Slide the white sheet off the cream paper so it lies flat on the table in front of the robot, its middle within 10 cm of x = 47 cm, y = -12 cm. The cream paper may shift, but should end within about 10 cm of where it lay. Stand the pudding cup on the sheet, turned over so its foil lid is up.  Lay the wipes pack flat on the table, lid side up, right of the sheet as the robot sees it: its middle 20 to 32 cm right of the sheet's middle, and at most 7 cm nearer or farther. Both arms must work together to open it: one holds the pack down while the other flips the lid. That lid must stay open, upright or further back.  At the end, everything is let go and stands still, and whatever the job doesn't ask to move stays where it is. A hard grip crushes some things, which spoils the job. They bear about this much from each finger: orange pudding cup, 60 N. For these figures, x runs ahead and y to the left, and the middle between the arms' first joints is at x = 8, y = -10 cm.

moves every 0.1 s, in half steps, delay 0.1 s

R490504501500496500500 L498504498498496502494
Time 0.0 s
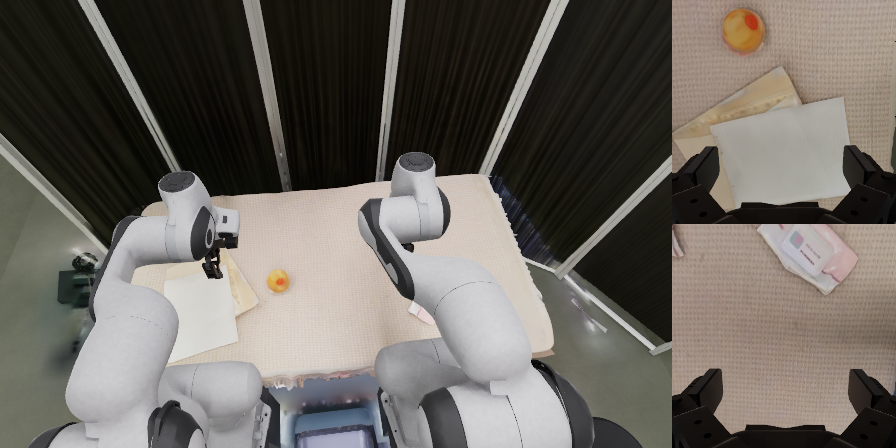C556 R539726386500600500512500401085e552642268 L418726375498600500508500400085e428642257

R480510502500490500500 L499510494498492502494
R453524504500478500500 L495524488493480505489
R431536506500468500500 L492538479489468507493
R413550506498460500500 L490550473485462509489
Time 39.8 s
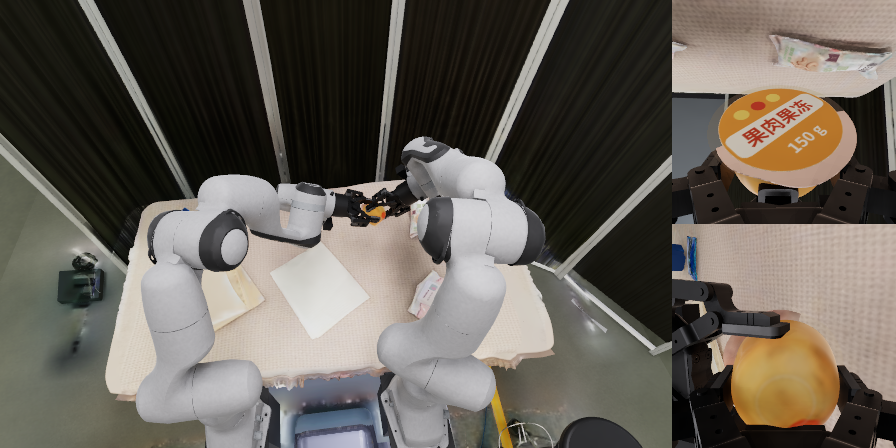C556 R526759437426567492567574507063e562646346 L528757438590541512485503599062e428658351

R490494497500500502522 L502508496
R490494497500500502522 L502508496
R494496497500500500515 L500508496
R502498498500502500507 L500506496
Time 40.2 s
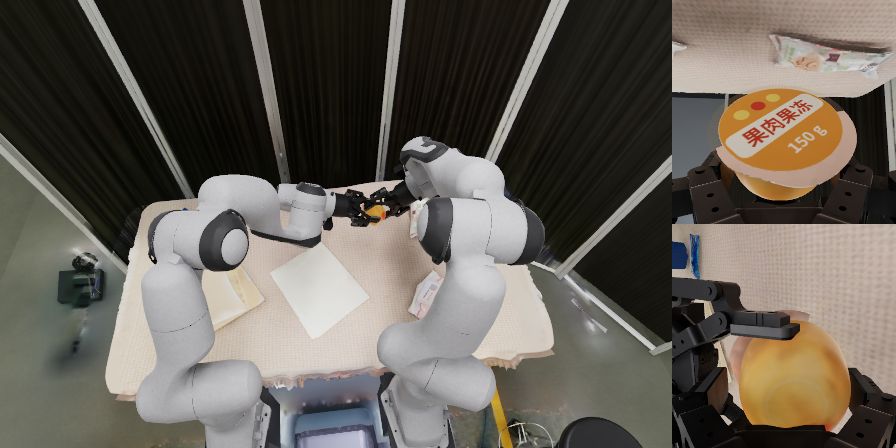C556 R524758437426567491566575508081e562646346 L528757438591541512485503599062e429659351

R508500501 L498506496
R508500501 L498506496
R508500499 L498506496
R506500499 L498506496
R506500499 L498506496
R504500498 L498504496
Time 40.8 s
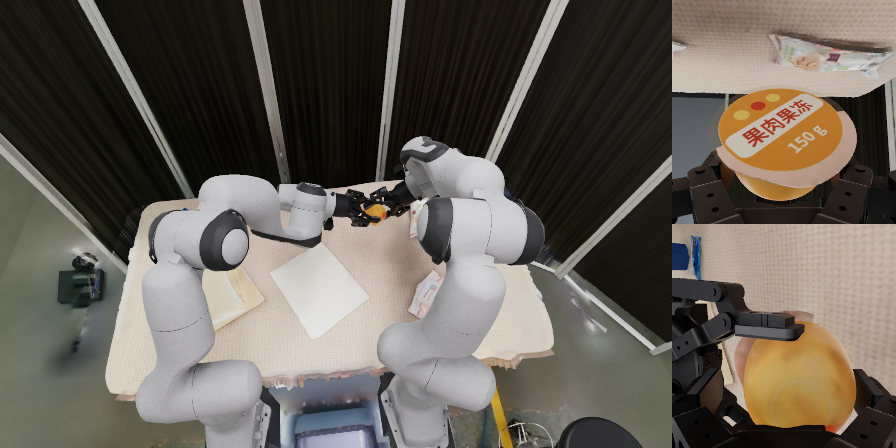C556 R524758437426566491566575507085e562646346 L528757438591541512486503599062e429659352

L498502496
L498500496
L498500496
R510490499 L488508495
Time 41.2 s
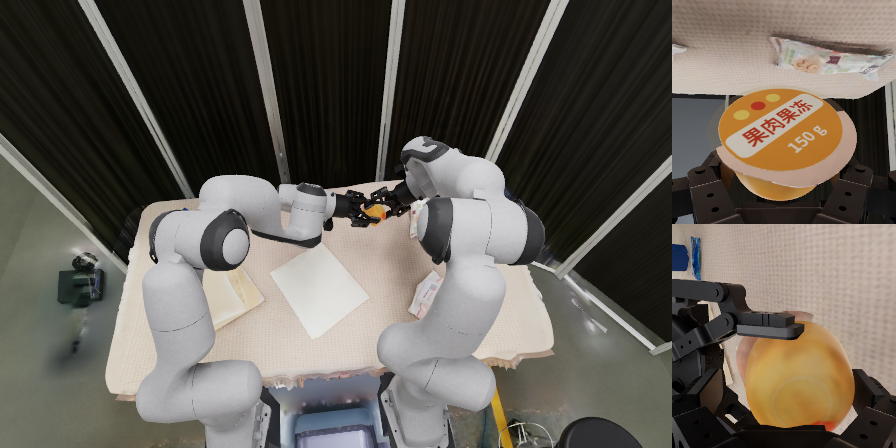C556 R524758437426567491566575507085e562645346 L528758438591541512486503599062e429659352

R518482500 L476518494
R540464500 L461534490
R558448497 L447546489
R556456499 L455534490
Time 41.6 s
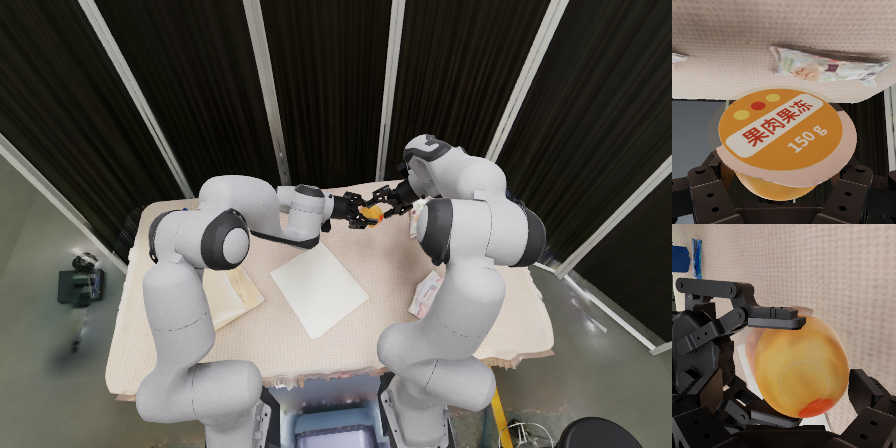C556 R527755437426566492566575507085e562644344 L525762438590542512486503599062e428660352

R572472484495504491500 L470506495524512498490
R579490467491506485500 L486482501550522501490
R570504464489504485500 L494468503550522501490
R565522444486508479500 L498464504564528502490
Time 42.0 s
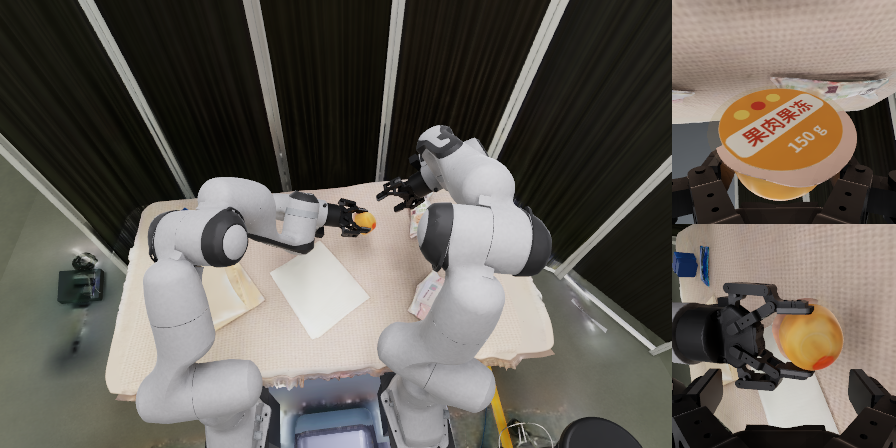C556 R535746436426568494567574505085e561642339 L521769437590543511492490599062e427662354

R563536427484512474500 L498464502578536503490
R560544417482512472500 L498464502586538506490
R562548411483514468500 L498464504590540506490
R565550408483516466500 L496466504594542507490
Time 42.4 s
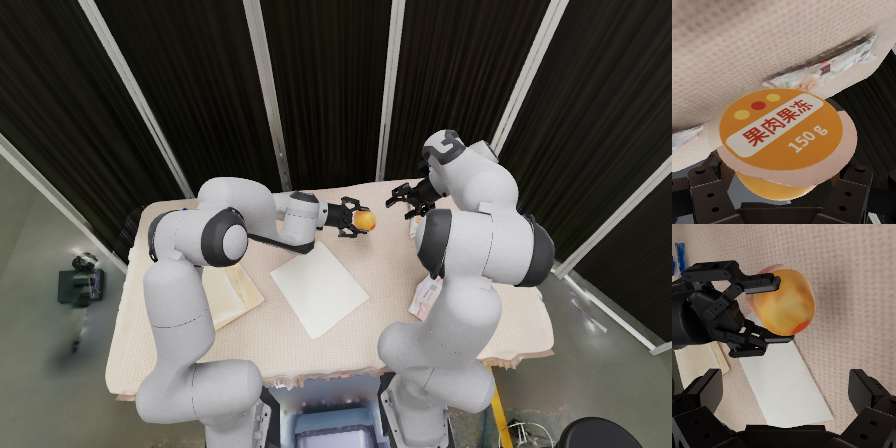C556 R542747428432573493573568495085e559639333 L521768437590543511511454588061e427662354

R565550410483518464500 L496466504592542506490
R565548408485518464500 L494468503594542507490
R567548406485518464500 L494468503596544507490
R567546408485518464500 L494470503594542507490
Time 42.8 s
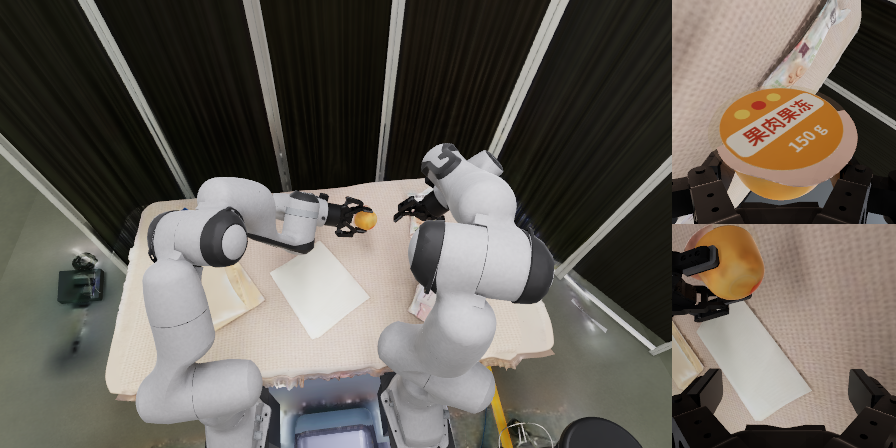C556 R549751416441581492580557483085e554636325 L521768437590543511531421552061e426662354

R567546406483518464500 L496470504596544507490
R569546406483518464500 L496470504596544507490
R567544410485516464500 L496472504594542507490
R567544410485516464500 L496472504588538506490
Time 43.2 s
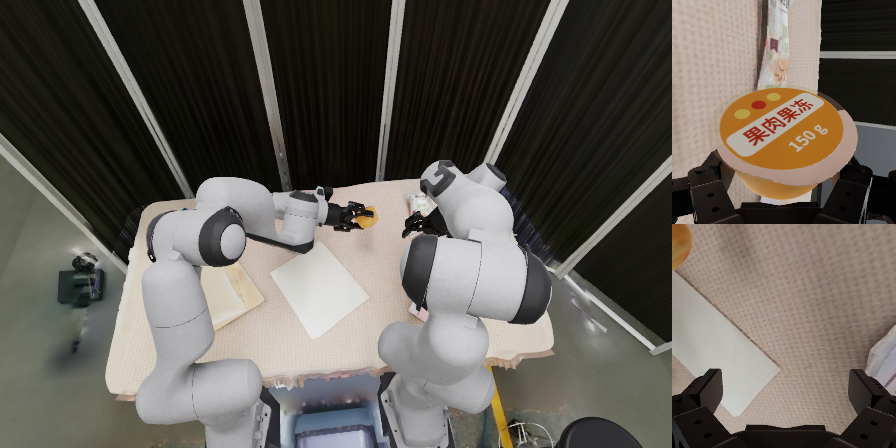C556 R556756404452587490585543470085e550634316 L521768437590542510543410500061e426662354

R567542410485516464500 L496472504582536506490e493488489
R566540412485516466500 L495472506574532505490e493488489
R564552417485516464494 L488476499552522503490
R561564423483518462494 L483478492534514501490
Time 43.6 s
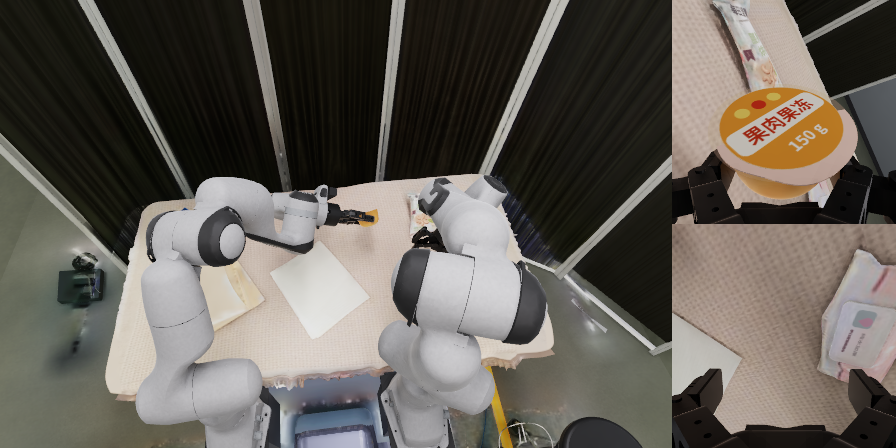C556 R563760391464592487587528459084e546633310 L521767436590542510542420457061e425662355

R552562438485514466500 L481480490520508500490
R540576455487512469500 L462486474522508498490
R533588471487512471500 L444492459528510499490
R526576484490508477500 L447486463522508498490
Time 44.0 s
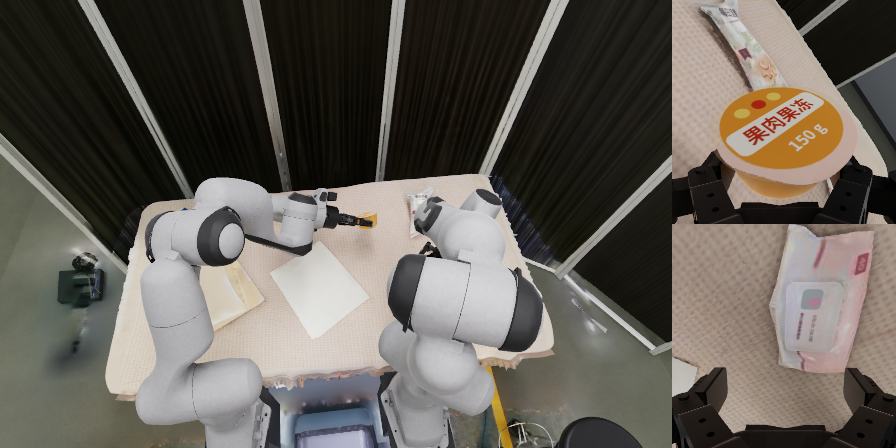C556 R569768382476596483585512448079e544633308 L519770434590543510540428443061e425662354

R519568494492504483500 L440484454524508498490
R516558501493500487500 L438482448528510499490
R516552505493498489500 L439480444530510499490
R516542505495496491500 L433484438532512499490
